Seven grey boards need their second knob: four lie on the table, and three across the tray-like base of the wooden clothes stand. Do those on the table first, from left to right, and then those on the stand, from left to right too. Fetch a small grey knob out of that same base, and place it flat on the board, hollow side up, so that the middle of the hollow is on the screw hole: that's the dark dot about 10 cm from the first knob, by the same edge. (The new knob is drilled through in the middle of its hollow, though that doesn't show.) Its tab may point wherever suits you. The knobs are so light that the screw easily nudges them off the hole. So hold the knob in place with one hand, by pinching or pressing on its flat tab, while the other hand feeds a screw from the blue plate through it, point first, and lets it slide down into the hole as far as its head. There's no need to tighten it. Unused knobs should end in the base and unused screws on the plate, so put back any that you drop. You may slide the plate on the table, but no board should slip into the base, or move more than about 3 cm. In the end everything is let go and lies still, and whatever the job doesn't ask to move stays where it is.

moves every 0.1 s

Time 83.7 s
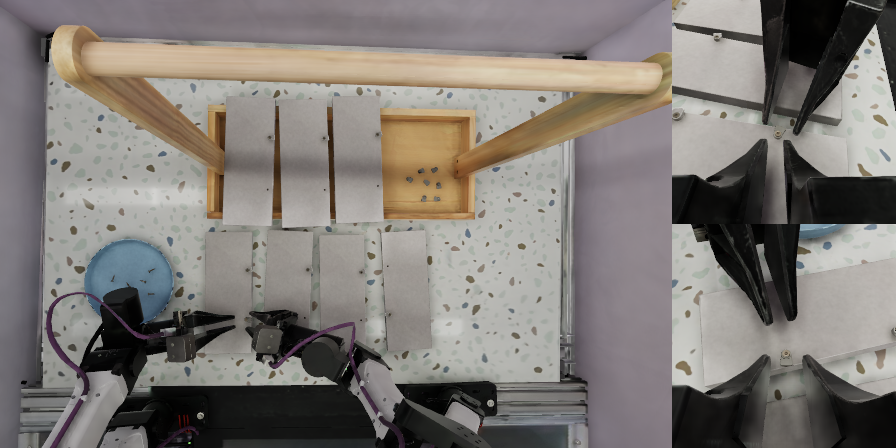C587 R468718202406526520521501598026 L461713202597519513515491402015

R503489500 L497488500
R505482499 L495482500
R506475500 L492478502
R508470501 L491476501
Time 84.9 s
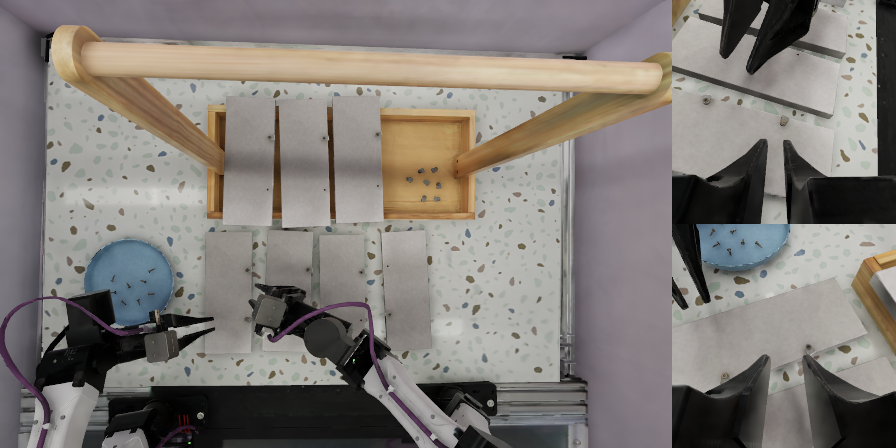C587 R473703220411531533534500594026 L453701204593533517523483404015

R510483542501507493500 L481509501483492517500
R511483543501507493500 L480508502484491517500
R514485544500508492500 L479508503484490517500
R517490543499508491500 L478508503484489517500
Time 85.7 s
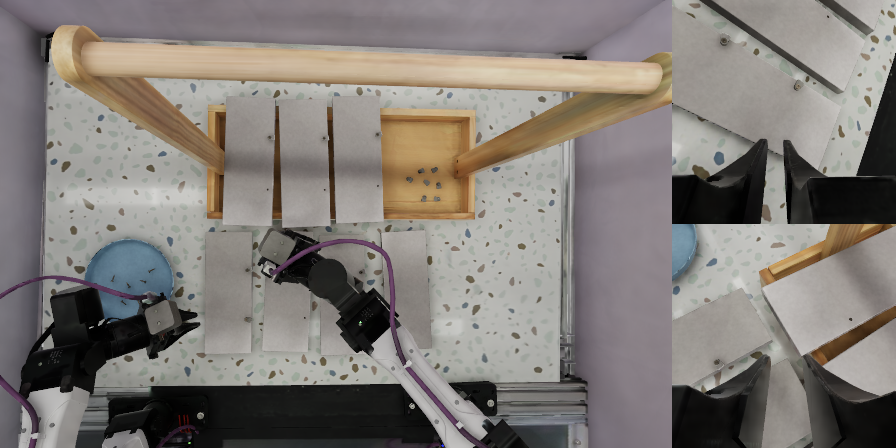C587 R482695246422542547550497586026 L445703206580557520544467417015

R529501538496508489500 L477506503485487516500
R531500536495508489500 L476505504486486515500
R532500535495508489500 L476505503486486515500
R535501534494508489500 L476506503486486515500
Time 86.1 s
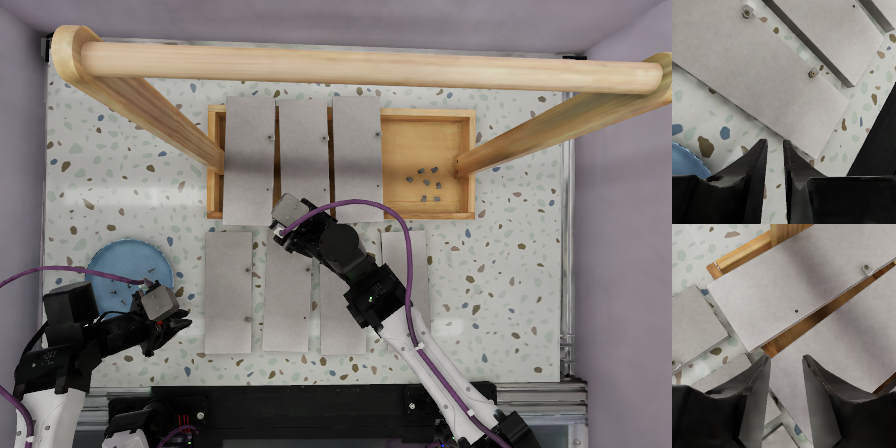C587 R490693258429549551557497582026 L441704207571567521557463426015

R538502533494508489500 L475506504486485515500
R539503530493508489500 L475506504486485515500
R541504528493508489500 L475506503485485514500
R542504526492508488500 L475506503485484514500
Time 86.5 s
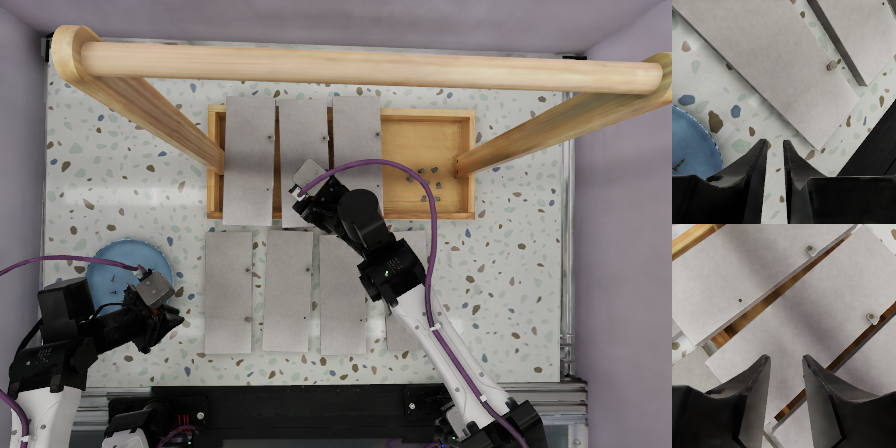C587 R501693268438557554564497577026 L436705208562575522568461438015

R543504524492508489500 L475506503486484514500
R545504522491508489500 L474506503487484514500
R548505519491508489500 L474505503487484515500
R548506517490507489500 L474504504487484515500
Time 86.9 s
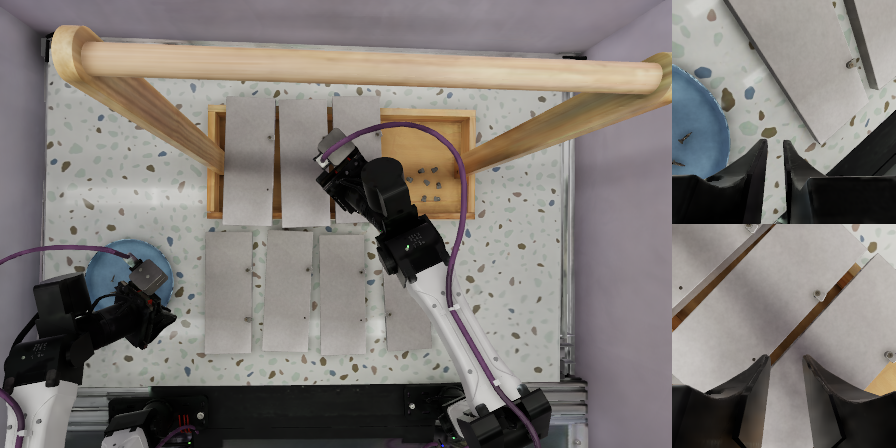C587 R513693276448565555570497571026 L432706208553582520579461453015

R549506514489507490500 L474504504487484515500
R549507511489507490500 L474505503487484515500
R549507508488507490500 L474505502488484514500
R550509505487507490500 L474505502488484515500
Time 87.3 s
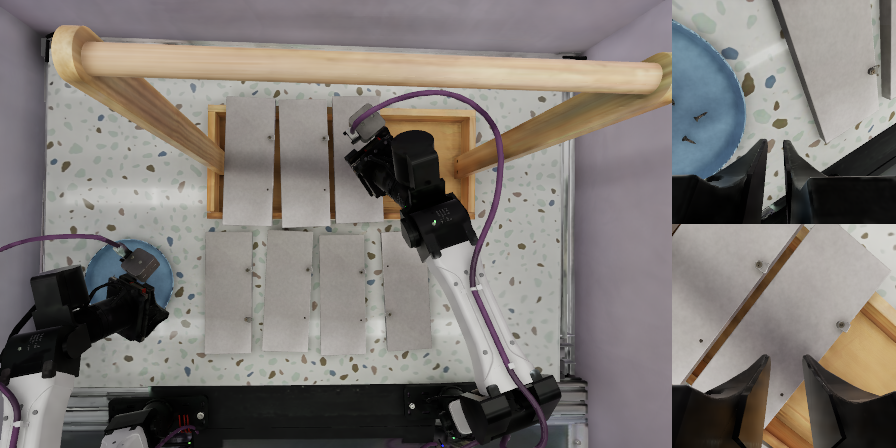C587 R527694282457573553576498565026 L428707209543588518588464468015

R551509503487506491500 L473505502488483515500
R551511500486506491500 L473504503489483515500
R551512497486506492500 L471505503488482516500
R551512496485506492500 L469505503487480517500
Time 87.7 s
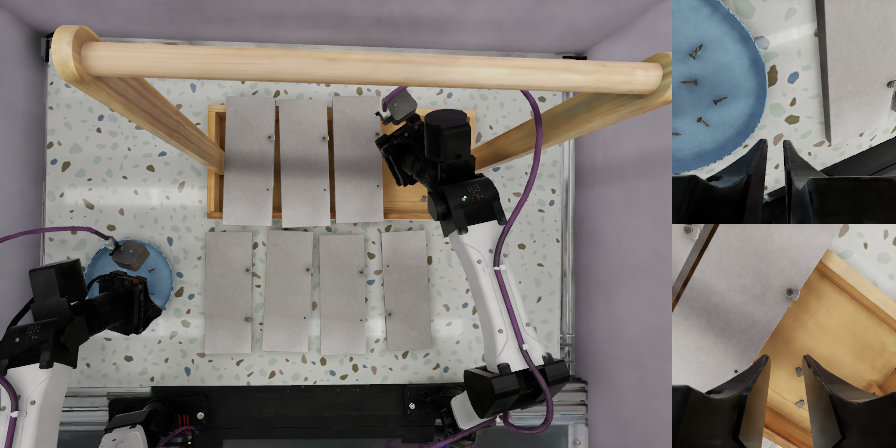C587 R541696284466581548581500558026 L424708210533593515594470484015

R539509494488504493500 L472504502489483515500
R535512492488503494500 L471505502489482516500
R532515490489502495500 L470505502488481517500
R528522491490501496500 L468508503487479519500
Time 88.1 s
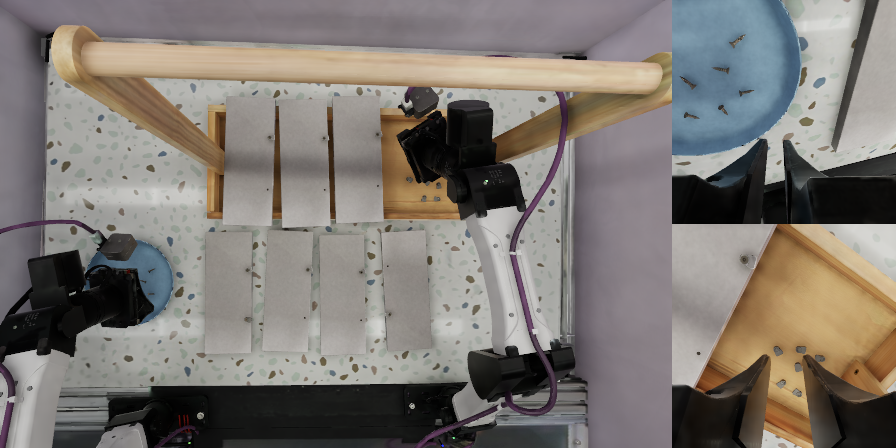C587 R551700284472587541584502554026 L419710211522597510598478502015

R526528492492501496500 L467511503487479519500
R519533492494500497500 L469514501488481518500
R512535491495500498500 L471515502490484517500
R507530493497499498500 L475511503493488514500
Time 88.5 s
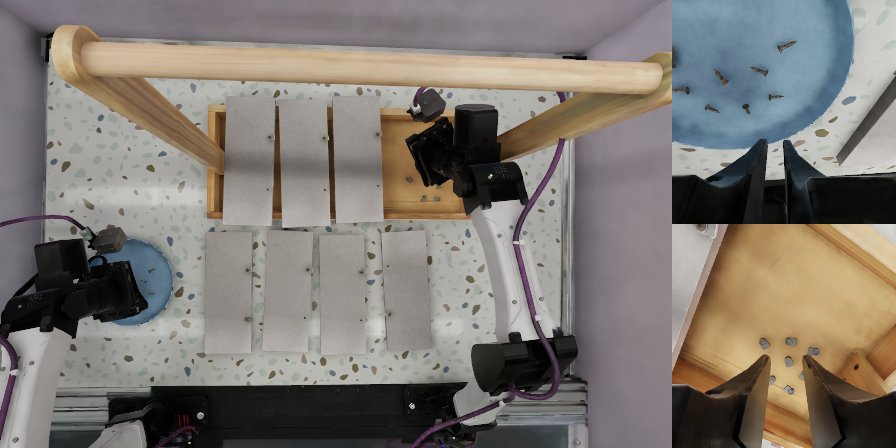C587 R556708282474589536585503553026 L415714211511599501597489520015

R506525497 L478510504496492513500
R507521500 L480508506498494511500
R507521499 L482508506499496511500
R508520498 L483509504498497510500
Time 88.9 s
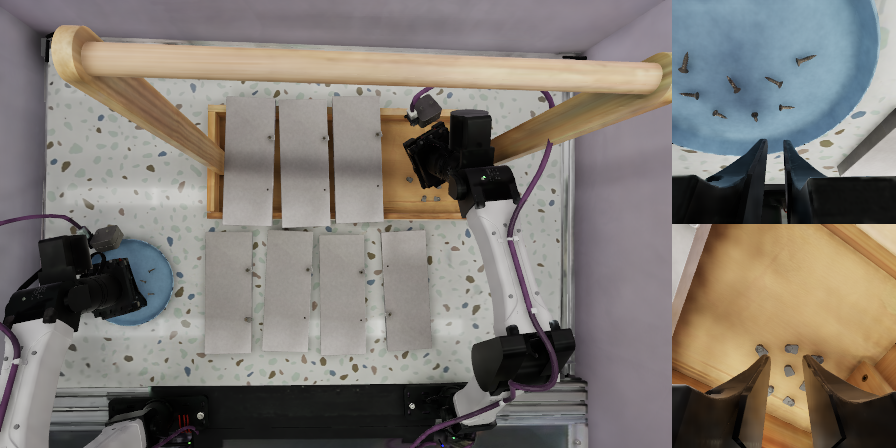C587 R557713282474589537585503553026 L413716212507600500596493525015

R507515498 L484507503498497509500
R506515498 L485508502498498508500
R506515497 L486509501498499508500
R506517496 L486511500498499508500
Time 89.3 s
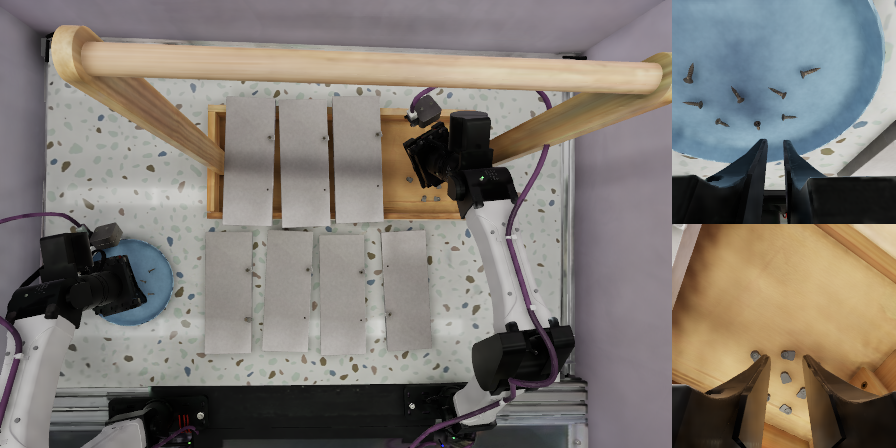C587 R557715283474589538585502553026 L412718213506600500596494527015

R506517495497499499500 L487511499497499507500
R506515495497499499500 L487511497497499507500
R506513495 L488511495496500507500
R505510495 L488509495496500507500
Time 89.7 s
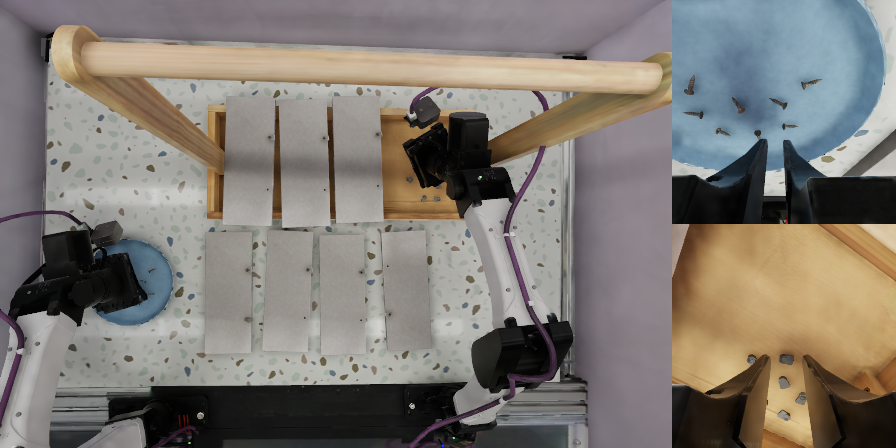C587 R558717283474589538585502553026 L412719214506600501596494527015

R505510494 L488508494496500507500
R504509494497499499500 L488507494496500507500
R504509494497499499500 L488506494496500507500
R504509493497499499500 L488506494496500507500
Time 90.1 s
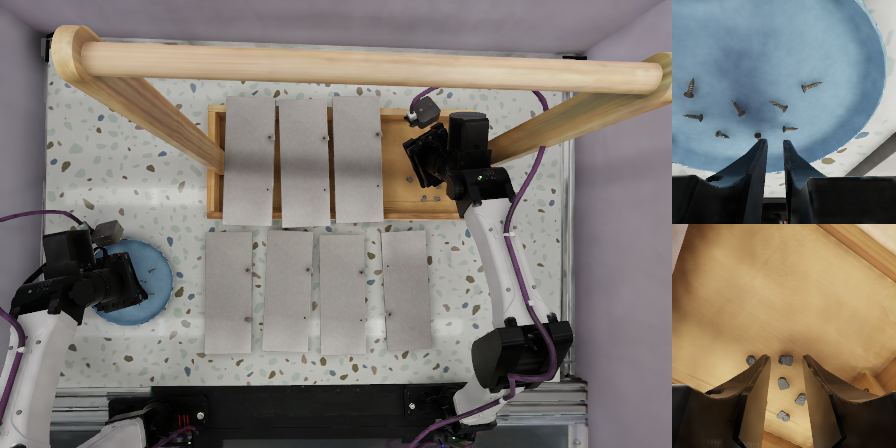C587 R558718283474589538585502553026 L412720214506600501596494527015

R505509493497500499500 L488506493496500507500
R504508494497500499500 L489505494497500506500
R503505496 L492503495498500505500
R502502498 L494501498499500503500
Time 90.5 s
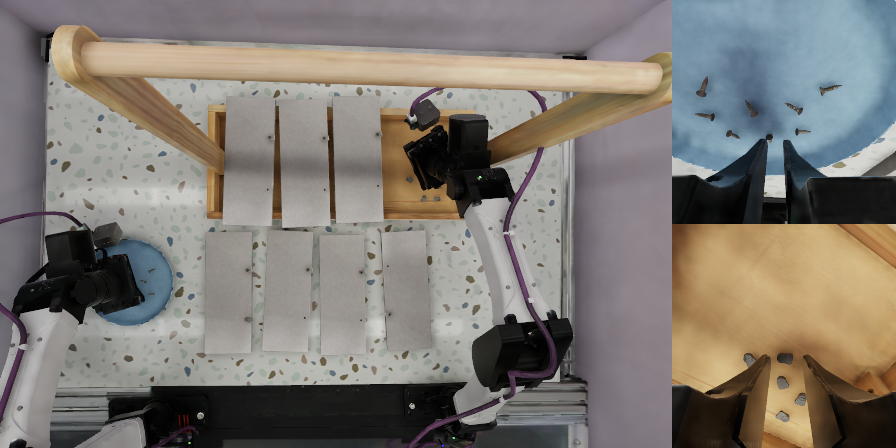C587 R558720282474590536585502553026 L410721213501600498596500527015

L497500500
hold
hold
hold
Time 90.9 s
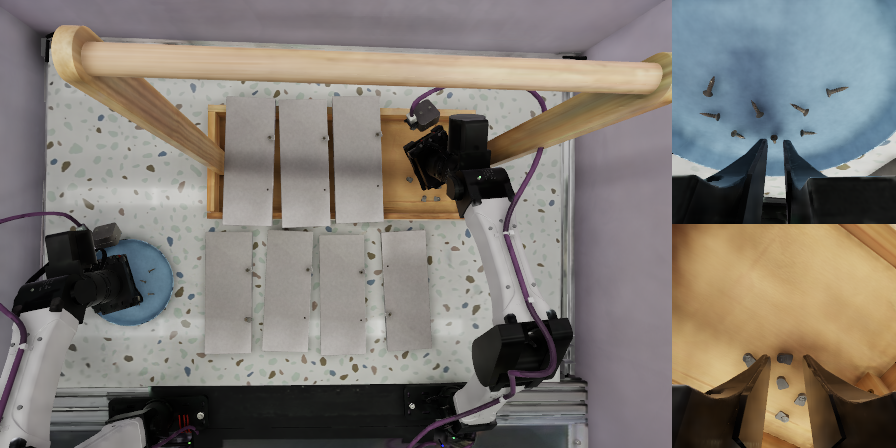C587 R559720282474590536584502554026 L409721212500600498596501527015

hold
hold
hold
hold
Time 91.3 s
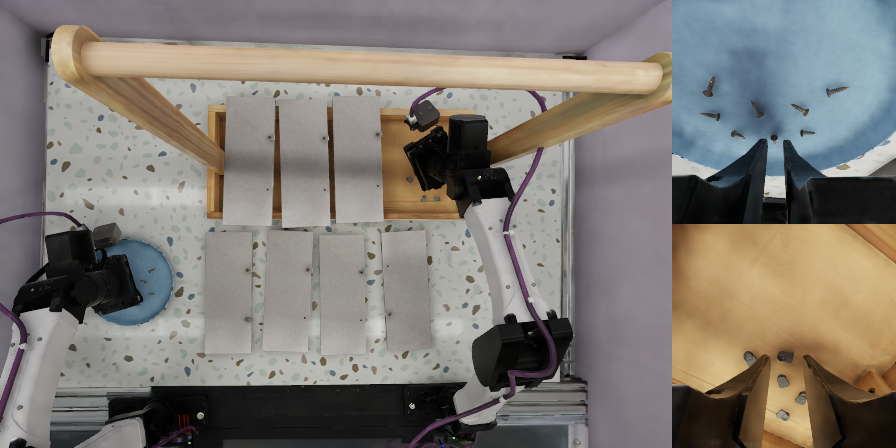C587 R559720281475590536584503553026 L409721212500600497596501527015

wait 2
R499500501 L500500501
hold
R498502501 L499502501500499500500
R497503500 L498503501
R497505501 L498504501500498500500
R497507501 L499504502
R497507502 L499505501
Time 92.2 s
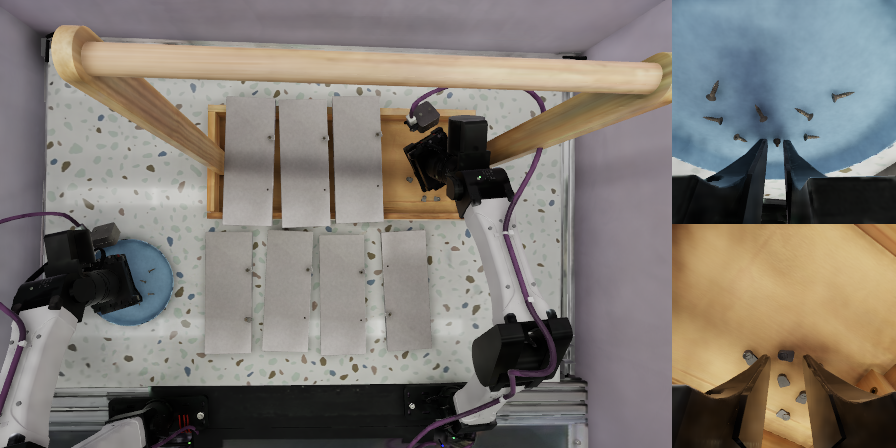C587 R559721281475590535585503553026 L408722212500600497596501528015

R497508502 L500506501
R497508502 L500506500
R497507503 L501506499
R497505504 L501505498
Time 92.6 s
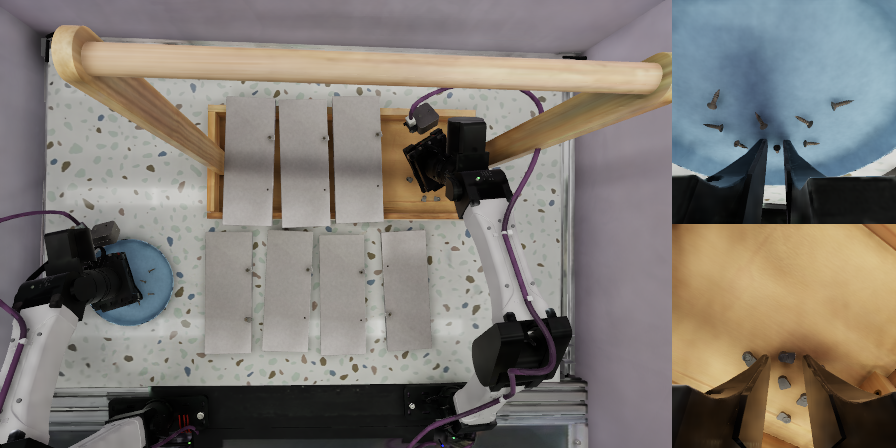C587 R559722280475590535585503553026 L408723213500600498596501528015

R496504504 L501504497
R497504503 L501503496
R497504503 L501503496
R497503502 L502503496
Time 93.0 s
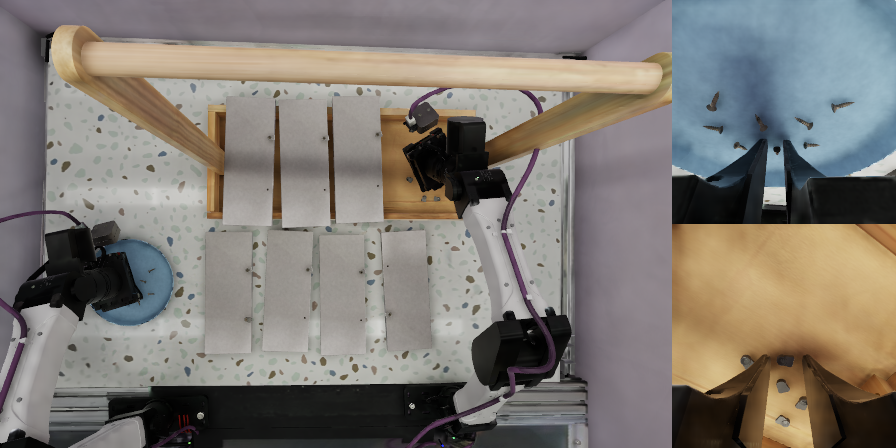C587 R559722281475590536585502553026 L408724213500600498596501528015

R497503501 L501503497
R497501500 L501502498
R498500500 L501502498
L501501498
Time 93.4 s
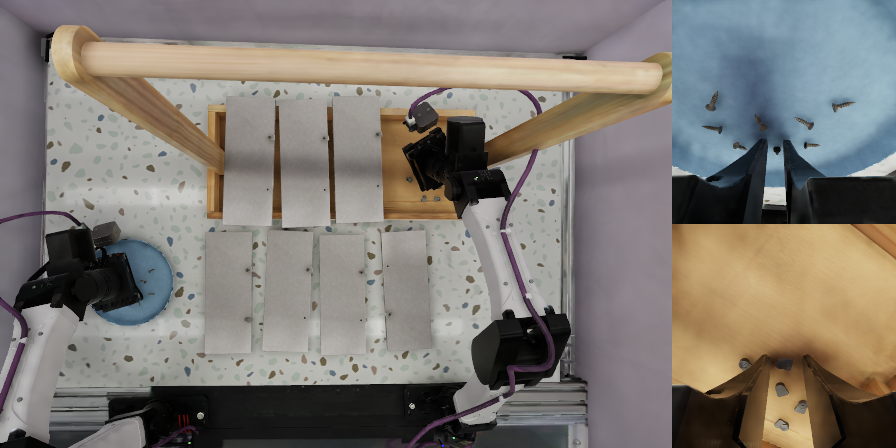C587 R559723282475590536585502553026 L408724213500600498596501529015

L501501498
L501501498
L501501498
L501501498
L501501498
L501501498
L501501498
L501500498
L501498498
L502496498
L503494498
L503495498
L503495498
L502495499
L502495499
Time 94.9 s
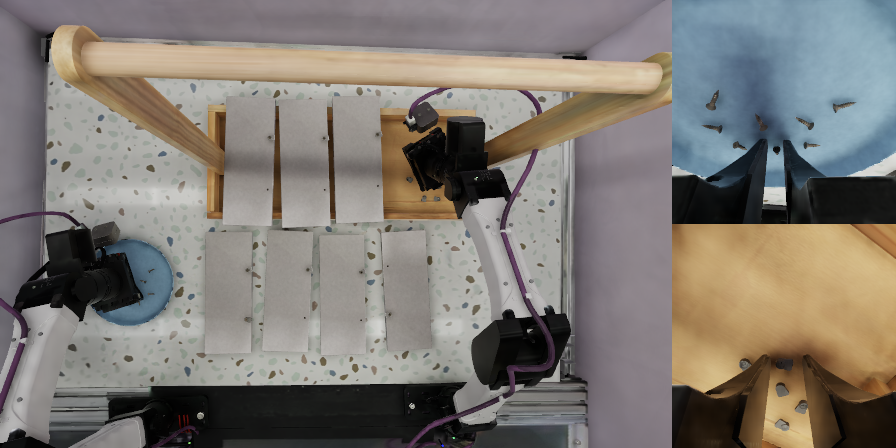C587 R559723281475590536585502553026 L408724213499600498596501530015

L502495499
L502495499
L502495499
L501495500
L501495500
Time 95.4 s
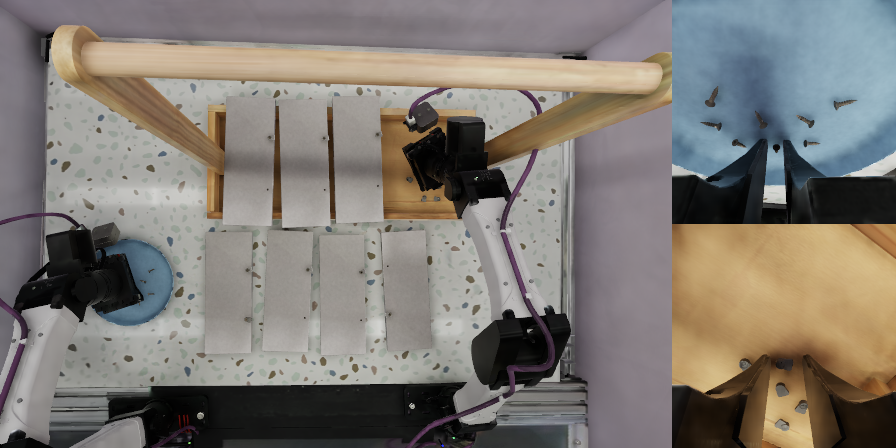C587 R559723281475590536585502553026 L409723212500600497595501530015

L501496501
L501497502
L500498503
L500499503
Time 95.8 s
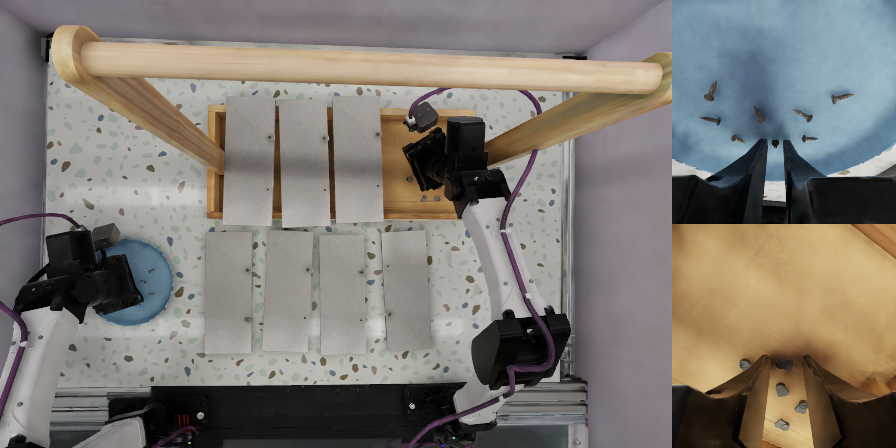C587 R559723281475590536585502553026 L409723212500600497595501530015

L499499503
L499499503
L499499503
L499499503
L499499503
L499499503
L499499503
L500499502
L500500501
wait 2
L500501500
L500502500
L500504500
L500506500
L500506500
L500507499
L500507498
L500507499
L501507498
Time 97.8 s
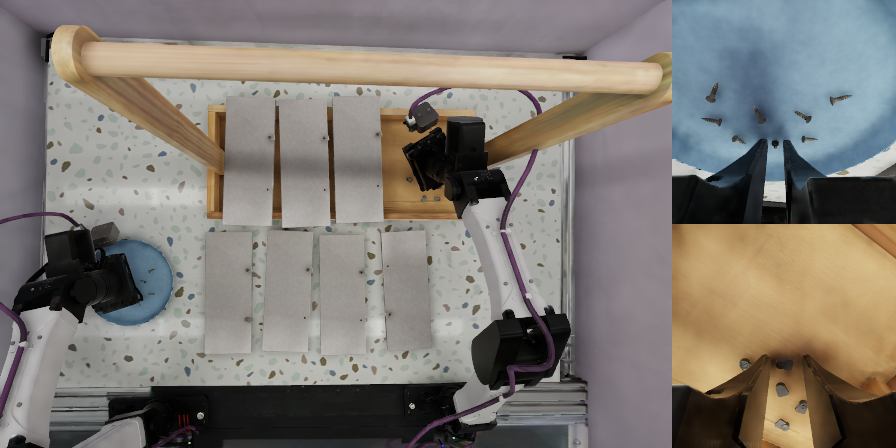C587 R559723281475590536585502553026 L409722213499600498595501530015

L501507498
L501507498
L501506497
L501504496
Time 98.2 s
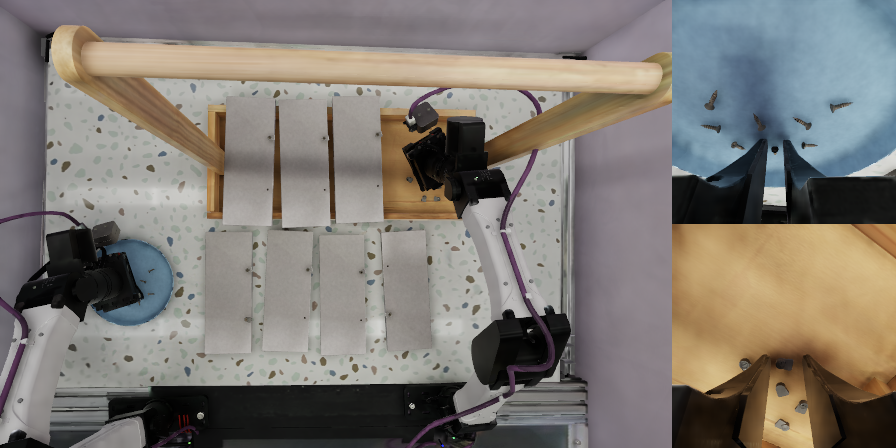C587 R559723281475590536585502553026 L409724213499600498595501530015

L501502496
L501502497
L501502497
L501502497
L501501497
L501501497
L501501497
L501501497
L501501497
L501501497
L500501498
L500500499
R500500500500499500483 L500500499499501500485
R500500500500499500483 L500500499499501500485
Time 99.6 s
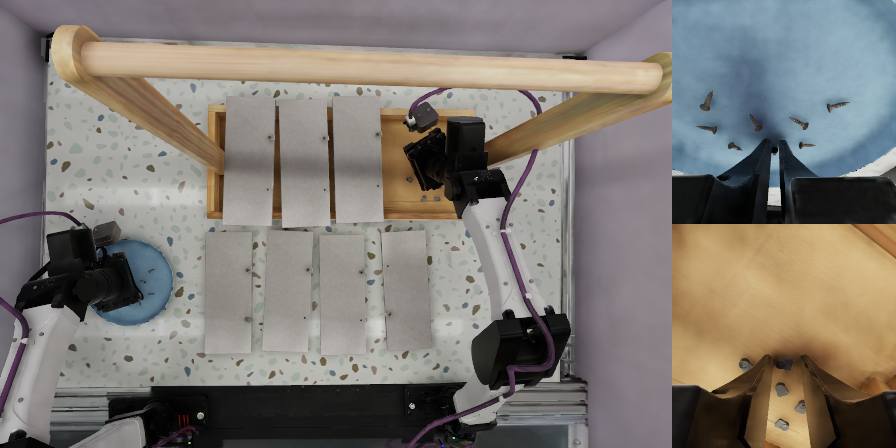C587 R559723281475590536585502553017 L409724213501600498596500530006

R499500500500499500487 L499500498499501501492
L498500498
L498500498
L498500498
R500500500500500501505 L498500498
L498500499
L498500499
L498500499
R498500500 L498500500
L498500500
L498500500
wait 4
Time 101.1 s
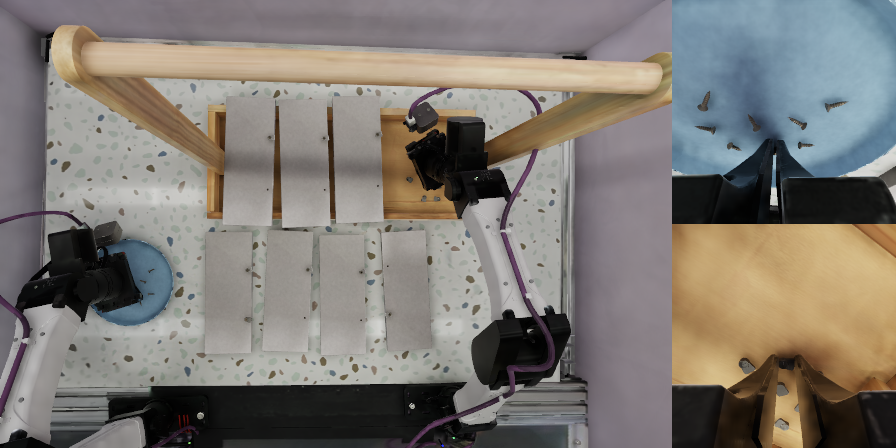C587 R559723281475590536585502553013 L409724213500600498596500529004

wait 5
R501499501 L498499500
R501497501 L499497500
R501495501 L499495500
R501489500 L499486499
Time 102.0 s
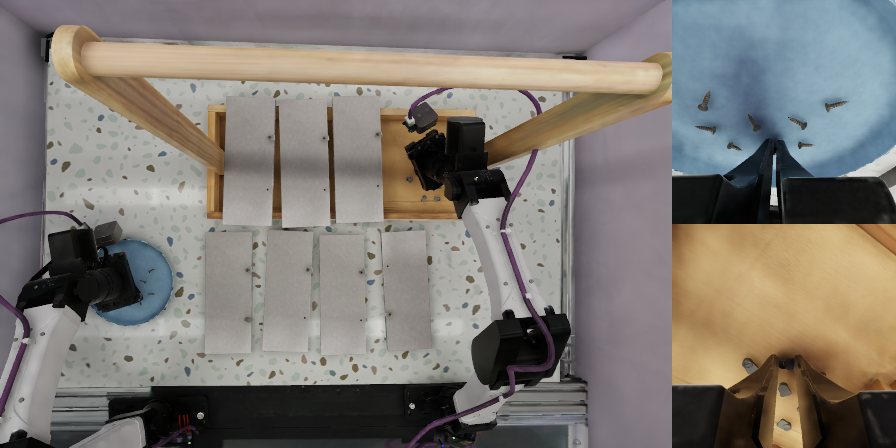C587 R558723281474590536584503554013 L409724213500600498596501529004

R500482500 L499478498
R498471499 L502467499502500499496
R497459498 L506457505505501496496
R495446501503500499500 L511449510511503494496
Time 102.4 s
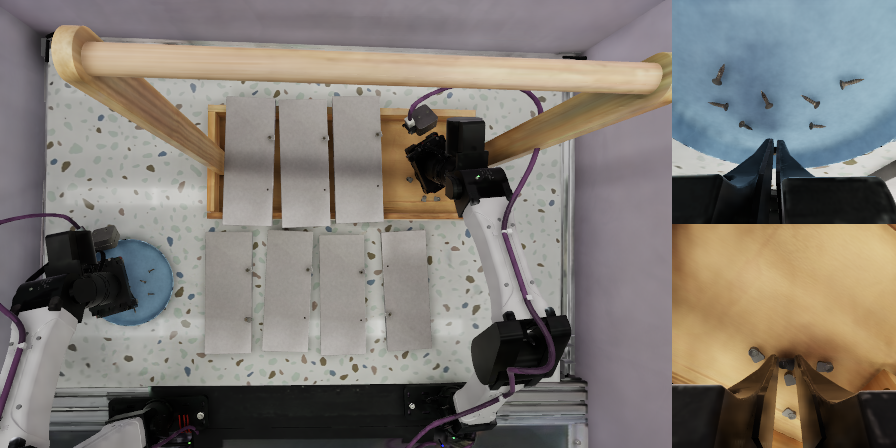C587 R558721279474591531584506554013 L408719211497600494596505527004

R494435503505500499500 L516446512513505492496
R494431503506501499500 L523453511515509489496
R495429501506502500500 L530459513517512487496
R494435499506502499500 L536468516519516484496
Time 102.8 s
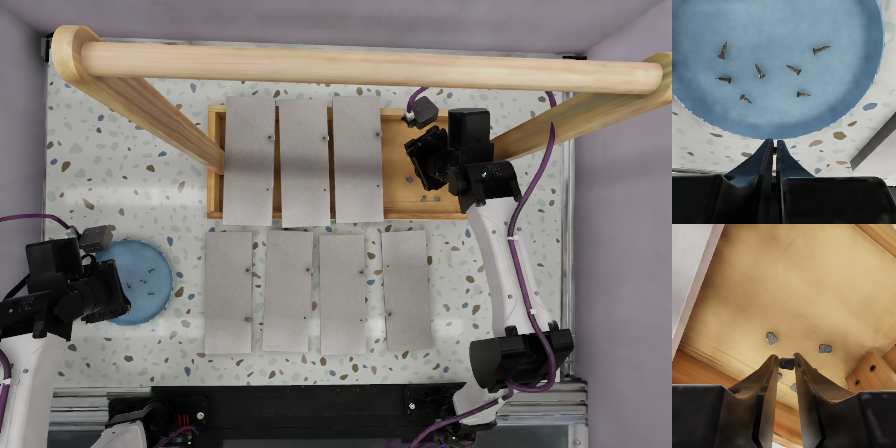C587 R555709279473591531583506555013 L410709212499600505598500520004

R493441496506503499500 L540473519521518482496
R487450491506503499500 L542478519522520481496
R483456489506504499500 L544482518522521480496
R476459486507505499500 L545484518523522480496
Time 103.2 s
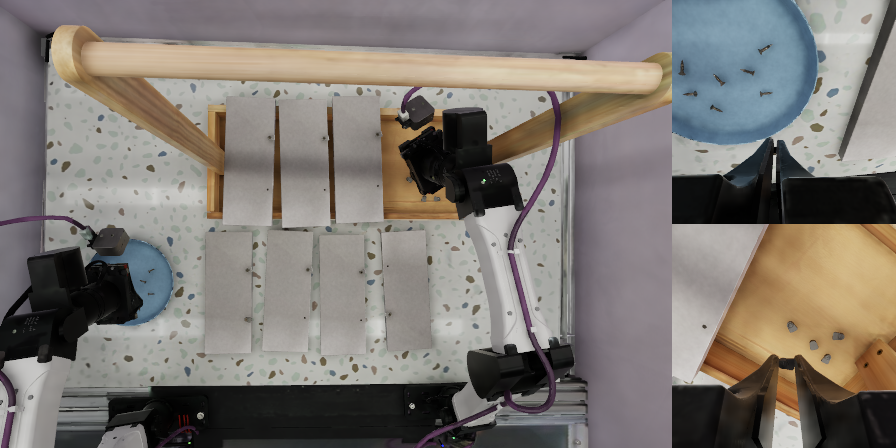C587 R550701276473591531583506555013 L418706214512598516599488502004

R472462482507506499500 L546483520524523480496
R470468477506507499500 L544483520524523481496
R469471477506508499500 L543482519523522481496
R475474483507508499500 L538482518521519483496
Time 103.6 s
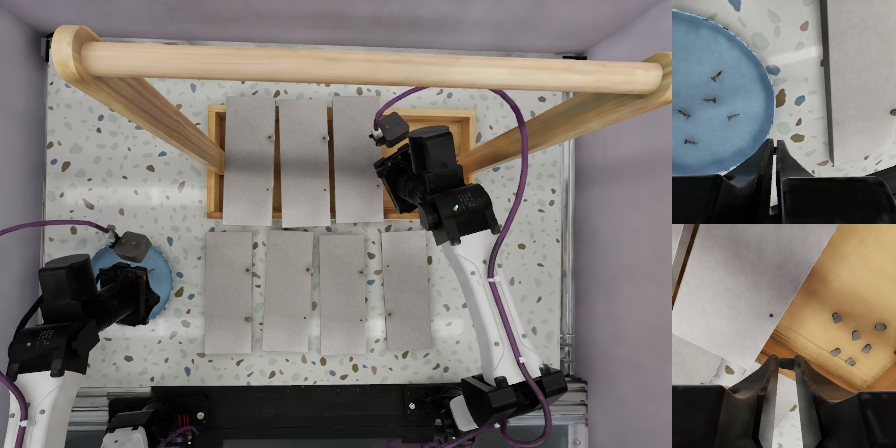C587 R538697267473592530584507554013 L426706216526593526596478481004

R476475485507509499500 L537481516520518483496
R476476484508509500500 L538480515520519483496
R477477484508509500500 L537480514519518483496
R476478481508509500500 L538480512519519483496
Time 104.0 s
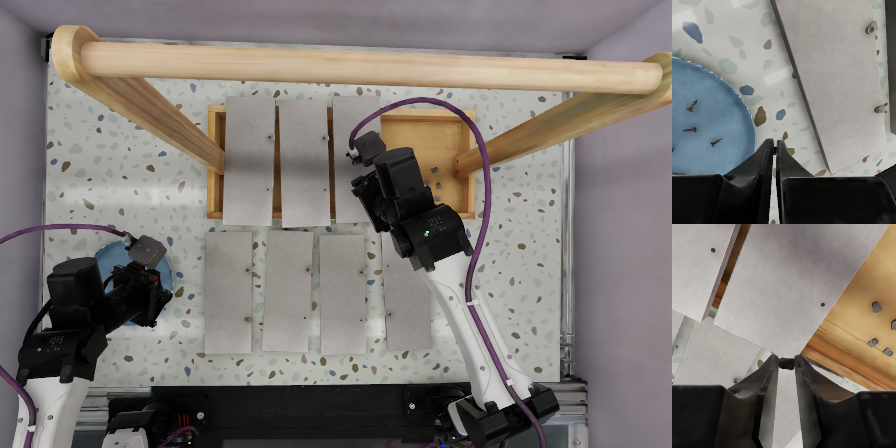C587 R529696258475592529586507551013 L432706218537588531590474466004

R474477481508510500500 L538479511519520483496
R477479483508510501500 L537479510519519483496
R478481480508510501500 L538478509519520483496
R479483478509510501500 L539478508520520482496
